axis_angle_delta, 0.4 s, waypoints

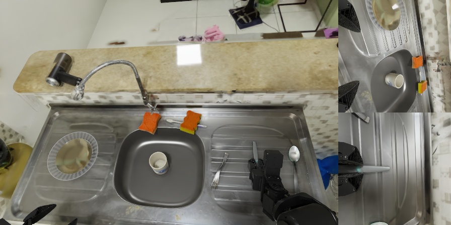R 509 -200 118, 74 -3 -68, -4 -100 0, 15. L 266 445 238, 75 -31 -59, -38 -93 1, 92. Camera 176 1 979, 54 16 -83, 9 -99 -13

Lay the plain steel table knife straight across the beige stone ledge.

right position: 3.3 2.8 10.8; rotation: -0.12 -0.98 0.13 21.7; gripper: 0.0
